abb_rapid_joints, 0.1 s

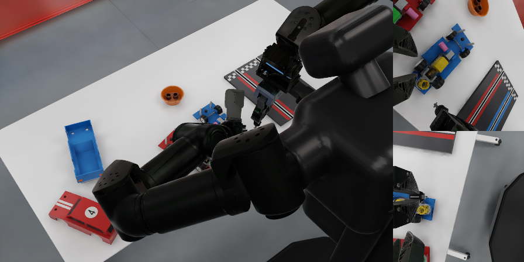R joints -97 -45 118 -122 33 -19 59, 339 -95 108, 14 7 -99, -28 96 3, 7. L joints -52 47 -86 -128 86 34 52, 355 -1 80, 51 -40 -77, -64 -77 -2, 29. Camera -280 566 1170, 51 -36 -78, -59 -81 -1
T_ROB_R: MoveAbsJ [-96.7,-44.6,118.2,-121.9,33.2,-19.2,59.2], vmax, fine, tool0;
T_ROB_R: g_MoveTo 6.8;
T_ROB_L: MoveAbsJ [-52.0,47.3,-85.6,-127.8,86.3,33.6,52.0], vmax, fine, tool0;
T_ROB_L: g_MoveTo 28.6;

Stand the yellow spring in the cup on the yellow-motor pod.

T_ROB_R: MoveAbsJ [-93.2,-39.2,114.8,-115.8,27.7,-17.2,62.5], vmax, fine, tool0;
T_ROB_R: g_MoveTo 0.0;
T_ROB_L: MoveAbsJ [-47.8,57.0,-87.6,-132.9,75.0,26.4,44.6], vmax, fine, tool0;
T_ROB_L: g_MoveTo 29.8;
